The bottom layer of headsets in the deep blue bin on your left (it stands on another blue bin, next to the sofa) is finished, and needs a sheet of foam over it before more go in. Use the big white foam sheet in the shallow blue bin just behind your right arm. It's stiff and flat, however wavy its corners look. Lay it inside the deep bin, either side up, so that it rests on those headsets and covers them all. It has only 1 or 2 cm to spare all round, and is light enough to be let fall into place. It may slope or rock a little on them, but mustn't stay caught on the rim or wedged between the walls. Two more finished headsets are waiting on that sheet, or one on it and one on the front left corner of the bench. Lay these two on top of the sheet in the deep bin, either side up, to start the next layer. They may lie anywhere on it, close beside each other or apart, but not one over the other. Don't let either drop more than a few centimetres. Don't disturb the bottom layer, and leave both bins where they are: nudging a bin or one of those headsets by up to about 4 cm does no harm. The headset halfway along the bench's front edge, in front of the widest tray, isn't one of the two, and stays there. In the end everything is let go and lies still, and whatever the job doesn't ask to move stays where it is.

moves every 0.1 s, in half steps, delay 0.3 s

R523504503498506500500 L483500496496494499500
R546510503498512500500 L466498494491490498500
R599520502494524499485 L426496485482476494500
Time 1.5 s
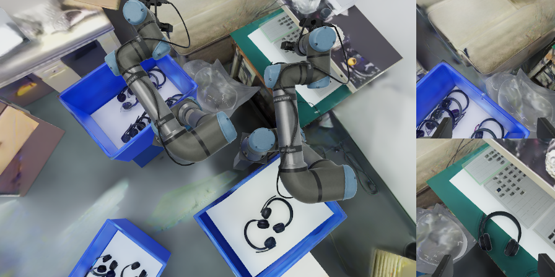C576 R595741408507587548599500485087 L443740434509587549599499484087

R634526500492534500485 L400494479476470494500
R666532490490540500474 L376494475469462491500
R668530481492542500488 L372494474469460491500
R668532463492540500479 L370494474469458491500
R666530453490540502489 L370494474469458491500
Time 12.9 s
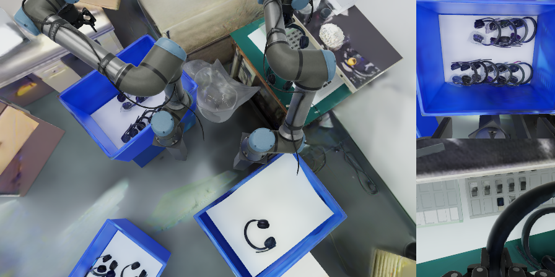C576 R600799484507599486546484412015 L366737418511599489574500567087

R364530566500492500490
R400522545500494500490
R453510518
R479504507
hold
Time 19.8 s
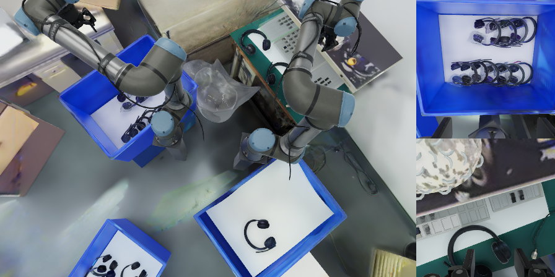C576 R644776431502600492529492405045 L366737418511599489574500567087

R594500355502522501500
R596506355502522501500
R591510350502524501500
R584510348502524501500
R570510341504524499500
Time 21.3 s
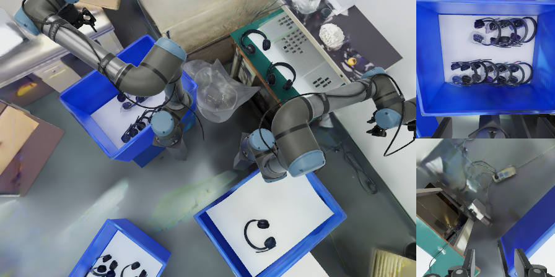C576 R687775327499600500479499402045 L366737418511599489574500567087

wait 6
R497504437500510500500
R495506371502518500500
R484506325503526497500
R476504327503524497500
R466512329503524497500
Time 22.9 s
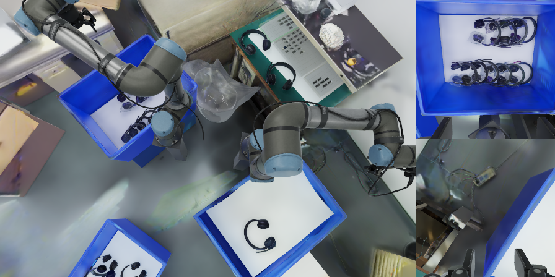C576 R680779282501600503458503409045 L366737418511599489574500567087

R427534347501524498500
R418536351501524498500
R407534356501522498500
R400534360503522497500
R389534369503522497500
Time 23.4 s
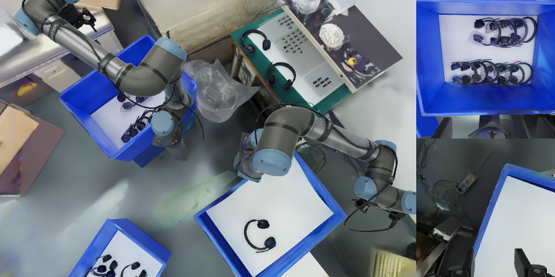C576 R666787245503600505442506419045 L366737418511599489574500567087

R383534374501524498500
R373540387501522498500
R369542396501522498500
R361552411503522497500
R357554420501522498500
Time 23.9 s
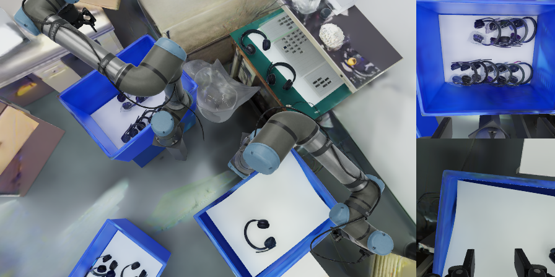C576 R642795215506600506428508431045 L366737418511599489574500567087

R347560432501520498500
R345560441501520498500
R342560452503520497500
R342560459503520497500
R338560470501520498500
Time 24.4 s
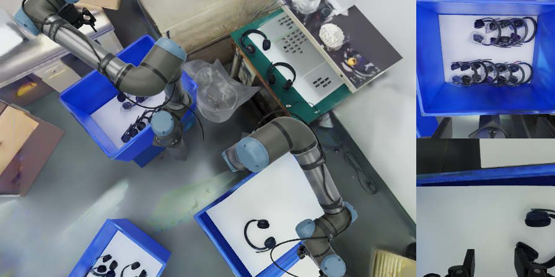C576 R609807195509599506418511445045 L366737418511599489574500567087

R336560479501520496500
R339558490501520496500
R343556497501520496500
R381544502500516498500
R417530504500510498500
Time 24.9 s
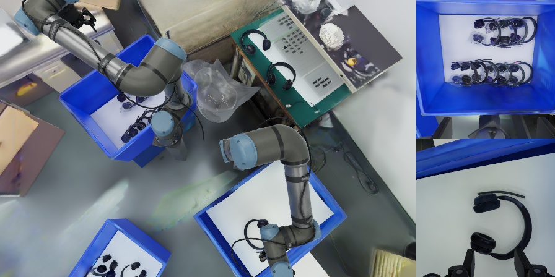C576 R572821188513599506410514459045 L366737418511599489574500567087

R463514501
R484506500
hold
hold
hold
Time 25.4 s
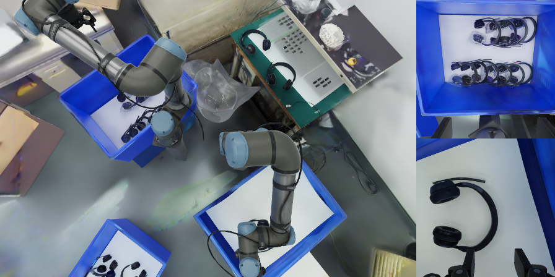C576 R550829188515599505407516467045 L366737418511599489574500567087

R502520500 L484504485500494500500
R504542499 L470506470500488502500
R509594504500496502500 L436512433503472503500
R511628503500494502500 L417512407503462503500
R512650507502492501500 L403516382503452505500
R512646505502494500500 L408516376503452505500
R514624507 L416518366503452505500
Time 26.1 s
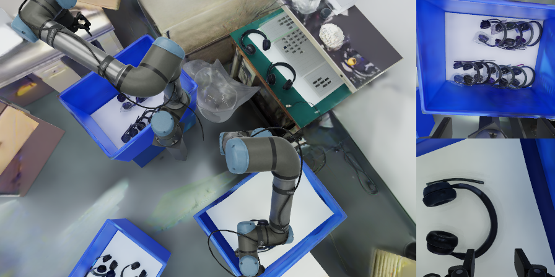C576 R551839188514599505407515466045 L358738410511599491567500574087

R514606507 L423516362503452505500
R510574506 L435516360501454506500
R508558506 L443516362501454506500
R505532505 L463512392501466504500
R505522505 L475508424501474504500
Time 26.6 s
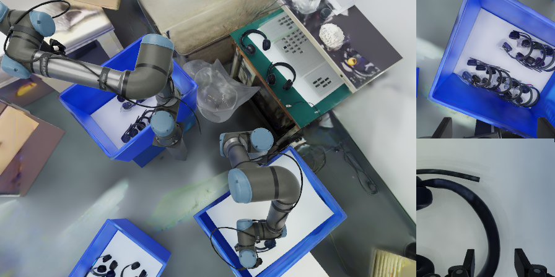C576 R554868189514599506408515463045 L338742381509600497534500594087

R500508502 L489502466500488502500
R500504502 L496500484
hold
hold
R500502502500500500460
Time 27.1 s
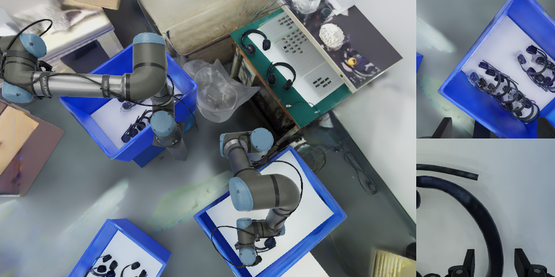C576 R555874189514599506408515463045 L331745361507600499513500599087

R500502502500500500460
R500502502500500500460
R500502500500500500470
R500502500500500500483
R500502500500500500485
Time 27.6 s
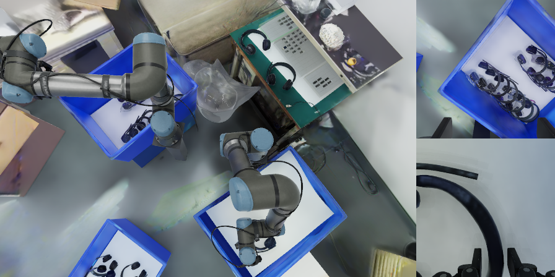C576 R555874189514599506408515463024 L332744361507600499513500599087

R500500500500500500485
R500500500500500500485
R500478500
R500456500
R500404498 L497502495
R500368498 L496502491500498500500
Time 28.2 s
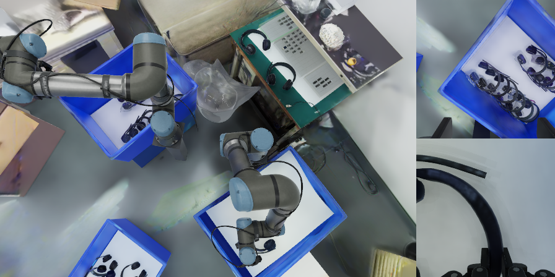C576 R555874190514599506408516463015 L332744361507600499513500599087

R501338496 L488506451500488500500
R503334497 L483512416500478500500
R532348503498498500490 L480520369500466502500
R557360507498496500490 L482522350500462502500
R604388520498492500490 L490522336500458502500
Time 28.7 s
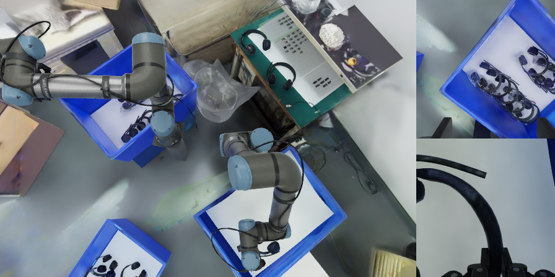C576 R555850190514599507408516463015 L330745356507600500509500600087

R630402528498492499490 L499520337500458500500
R653414545500490498490 L514524338500458500500
R651414553500492500490 L522522338498458500500
R646414565500490500490 L535524339498460500500
R643414570498490500490 L541522342498460500500
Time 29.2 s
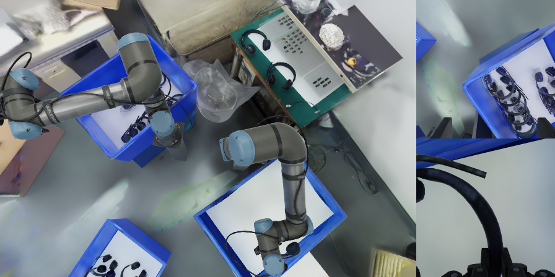C576 R578821195514599507410516458015 L329749318506600502475499597087

R637414580500490500490 L554524344500460500500
R636416584500490500490 L563522346500460502500
R636426586500488498490 L575522354500460502500
R641438589498486499490 L583522358500460500500
R645450594500484498490 L593522366500460500500
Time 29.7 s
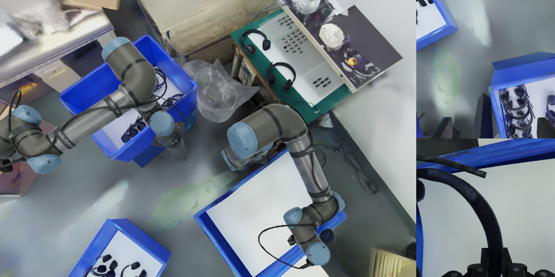C576 R607804210513599508414515452015 L338754285504600503448500585087

R643456597500484500490 L600524370500460500500
R637460606500482500490 L610524378498460500500
R631460614500484500490 L616522385498460500500
R619460625500484498490 L624522393498460500500
R613460631500484498490 L630520400500460500500
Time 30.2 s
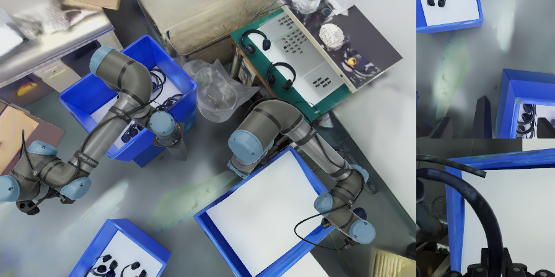C576 R640792231512599510420515442015 L358759254503600504424500565087

R601462642500482498490 L633522405500460500500
R594462648498482500490 L633522405500460500500
R581462653500484500490 L628522401498462500500
R574460657500484498490 L624522391500464500500
R557466663500484498490 L623518387498466500500
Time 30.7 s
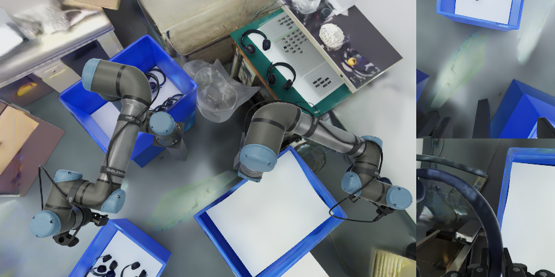C576 R666784261511599511428515432015 L388763230501600503407500537087

R548472669500484498490 L625518389500468500500
R532482673500484500490 L629518398498468500500
R523486676500484500490 L635518403500468500500
R507488678500482498490 L641516414498470500500
R498488676500482498490 L647516419498470500500
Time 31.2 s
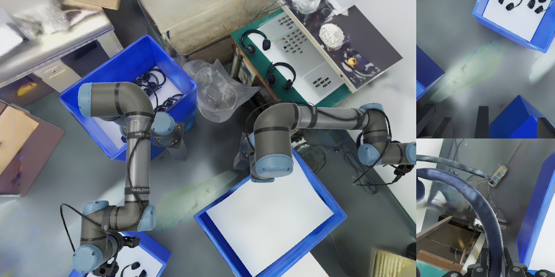C576 R680778298509599512438515423015 L417767206500600503401500510087

R483488675501482498490 L652516430498470500500
R473490674500484500490 L655518435500470500500
R458490671502484500490 L658516447500472500500
R449492669500484500490 L660518455500472500500
R435490664501482498490 L663516466500472500500
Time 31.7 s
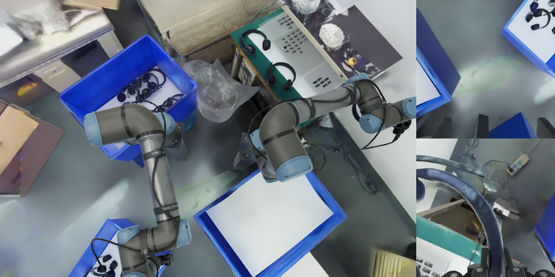C576 R680776339507599513449515415015 L450770187499600501401500486087

R426490660500482498490 L664518472500472500500
R412490653500482498490 L665516482500474500500
R405490649500484500490 L665518486500474498500
R392490640500484500490 L666516496500474500500
R386490633502484500490 L667518502500474500500
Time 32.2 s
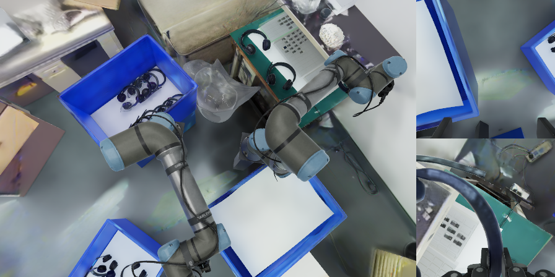C576 R667774377506599514461515409015 L487773178499600501407500464087

R379490620502484500490 L661516512500474500500
R377490613502484500490 L657516517500476498500
R401492582500488500490 L620512518500482500500
R429492556500492500490 L584510514500488500500
R469496524 L536506505
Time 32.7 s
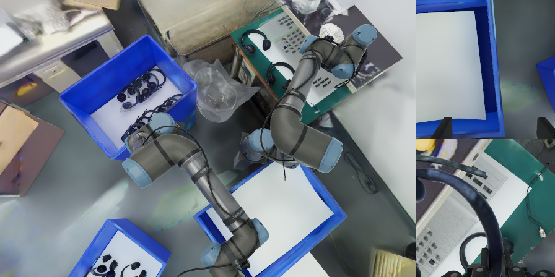C576 R641773408504599515473515405015 L525776179500600500416500446087

R486496510 L515506502
L502504500
hold
hold
hold
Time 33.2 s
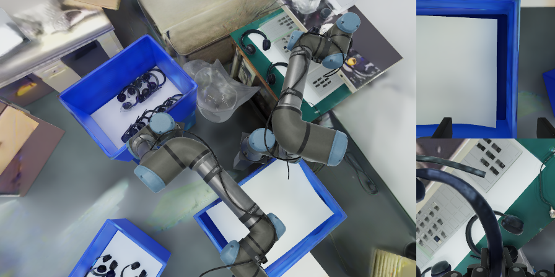C576 R629772417503599515478515404015 L539778181500600500420500440087

L500526502
L499550504
L495602512501500498500
L492632516
L491664521503500495500
L490666519
L491668521503500495500
L489674521503502497500
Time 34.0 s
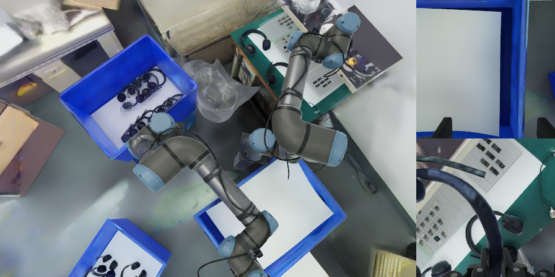C576 R629772417503599515478515404015 L538798183501600501420501440087

L491670521505502497500
L490666519
L491628515501500498500
L492594510
L497542505
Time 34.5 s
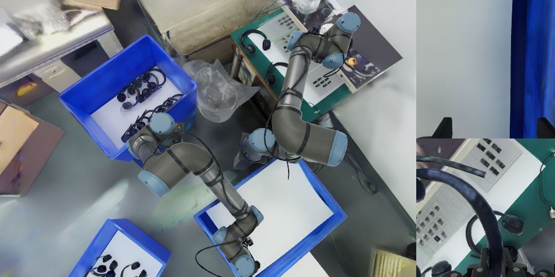C576 R629772417503599515478515404015 L536836188504600503420505441087

L497518503
hold
hold
hold
hold
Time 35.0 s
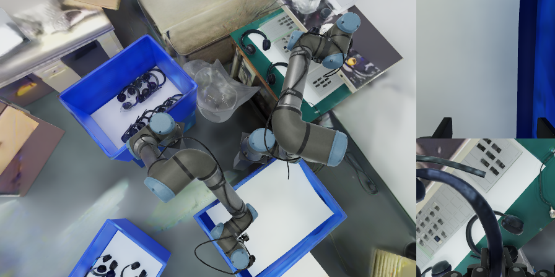C576 R629772417503599515478515404015 L535851189505600503420506441087

L500514500
L500528498
L500562498
L498586499
L496596501504500499500
L496590501
L499574502505500495500
L502560500504500493500
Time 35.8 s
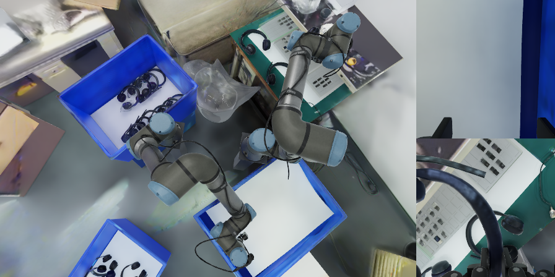C576 R629772417503599515478515404015 L535863189505600503420506441087

L503540503506500492500
L505530503505500495500
L509516504
L510510506
L508504506
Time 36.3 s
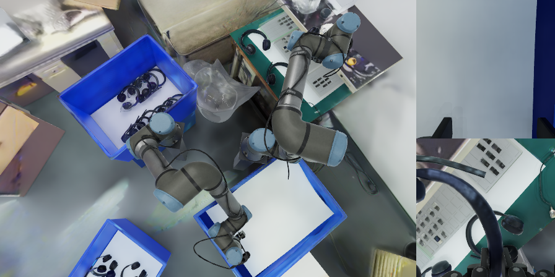C576 R629772417503599515478515404015 L536877190510599508420513441087

L508504506
L503502503
hold
hold
hold
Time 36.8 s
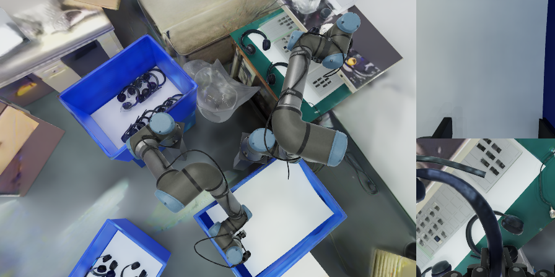C576 R629772417503599515478515404015 L537878191511599508420513441087

hold
L500502500
L498502499
L497502497
L495500497
L495502497
L495502497501500498500
L498504499
L498504499
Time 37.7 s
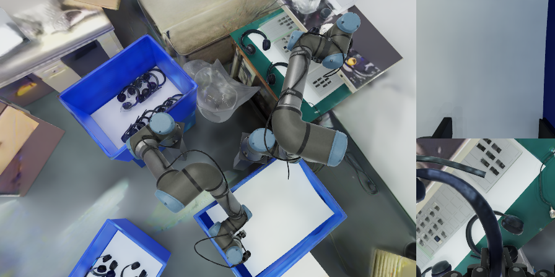C576 R629772417503599515478515404015 L537878191511599508420513441087

L502504500
L502502501
L507502504501500498500
L513500509
L513500511503500497500
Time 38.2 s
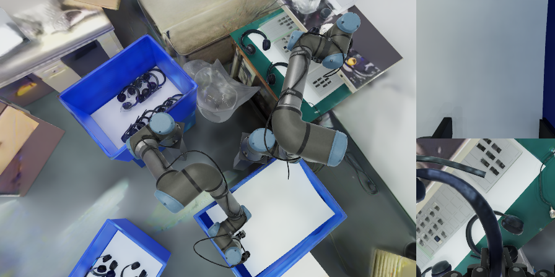C576 R629772417503599515478515404015 L537879190512599508420514441087

L511502512
L508500508503500497500
L506498507
L505492505503500495500
L505488505
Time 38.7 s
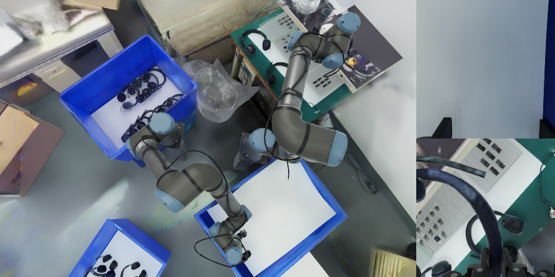C576 R629772417503599515478515404015 L539878192513599510420516442087

L505480505505500495500
L505474503505500495500
L504468501504500493500
L506464499504500493500
L504462501506500490500
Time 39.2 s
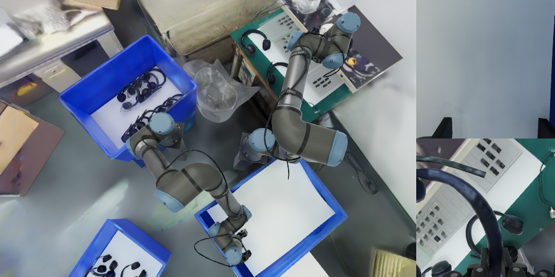C576 R629772417503599515478515404015 L540876193516598513421521442087

L504462501506500490500
L502470500504500493500
L502472500506500492500
L502470500508500490500
L503466497507500488500
